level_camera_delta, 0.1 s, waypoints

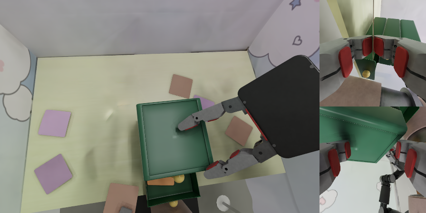R 139 383 5, -58 75 -33, 44 -6 -90, 106. L -36 562 -176, 33 21 92, 1 -97 22, 9. Camera 629, 11 95 28, 99 -12 0

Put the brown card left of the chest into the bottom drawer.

R500500500500500500499 L519466511497512494499
